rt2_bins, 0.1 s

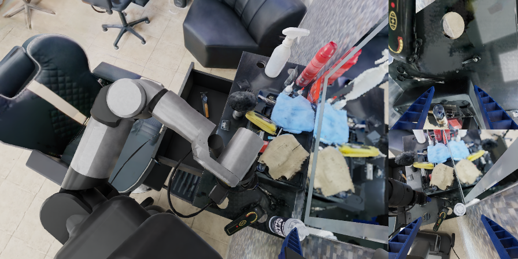R 249 -221 570, 59 6 -80, 14 -99 3, 102. L 335 -60 262, 11 -18 -98, 3 98 -18, 68. Camera 169 3 985, 27 21 -94, 62 -78 0

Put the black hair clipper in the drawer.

0 128 128 128 128 128 128 0 107 110 127 124 136 107 84
